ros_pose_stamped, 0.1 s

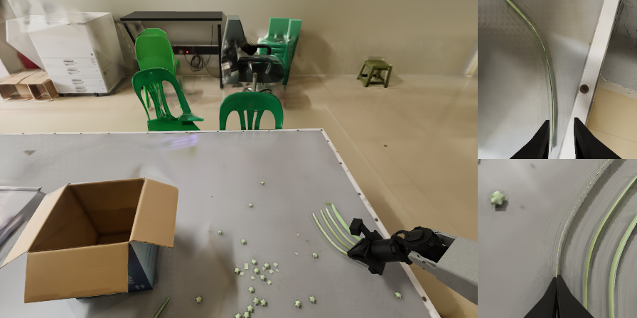R 536 -290 19, 36 45 -82, 79 -61 1, 0. L 275 374 66, 17 -47 -86, -94 -33 -1, 21. Base. Camera 157 57 693, 78 0 -63, 0 -100 1
right_pose: {position: {x: 0.5361, y: -0.2899, z: 0.0189}, orientation: {x: -0.856, y: -0.420, z: -0.273, w: 0.130}}
right_gripper: {position: 0.0005}
left_pose: {position: {x: 0.2750, y: 0.3745, z: 0.0660}, orientation: {x: 0.786, y: -0.560, z: 0.215, w: 0.149}}
left_gripper: {position: 0.0207}
base: {forward: 0.0000, left: 0.0000, turn_left: 0.000}

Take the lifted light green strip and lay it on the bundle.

right_pose: {position: {x: 0.5361, y: -0.2899, z: 0.0187}, orientation: {x: -0.856, y: -0.420, z: -0.273, w: 0.130}}
right_gripper: {position: 0.0000}
left_pose: {position: {x: 0.2796, y: 0.3821, z: 0.0583}, orientation: {x: 0.788, y: -0.559, z: 0.213, w: 0.145}}
left_gripper: {position: 0.0224}
base: {forward: -0.0003, left: 0.0000, turn_left: 0.000}
